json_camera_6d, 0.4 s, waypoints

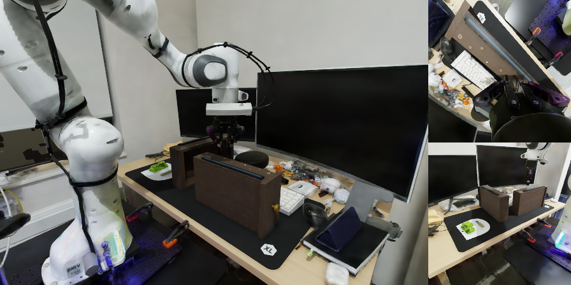R 39 27 767, 0 95 32, -100 0 3, 20. Camera 488, -3 -96 -29
{"arm": {"position": [0.039, 0.027, 0.767], "rotation": [-0.027, 0.319, -0.947, -1.000, -0.005, 0.027], "gripper": 0.020}}

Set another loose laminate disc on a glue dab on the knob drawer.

{"arm": {"position": [0.064, 0.042, 0.763], "rotation": [-0.027, 0.293, -0.956, -0.999, 0.020, 0.034], "gripper": 0.020}}
